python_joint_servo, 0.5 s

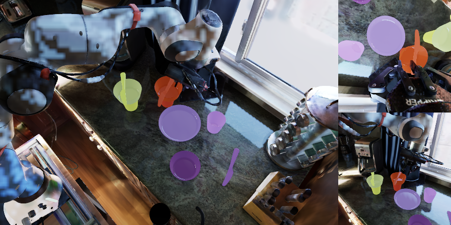R joints -4 25 -14 -86 17 102 -44, 638 -129 184, -8 21 -98, -35 91 22, 31. Camera 198 -519 921, 37 38 -85, 72 -69 0
arm.servo_j([-0.066, 0.433, -0.252, -1.499, 0.290, 1.786, -0.769])
arm.gripper.move(0.031)

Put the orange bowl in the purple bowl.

arm.servo_j([-0.080, 0.487, -0.250, -1.414, 0.302, 1.735, -0.784])
arm.gripper.move(0.030)
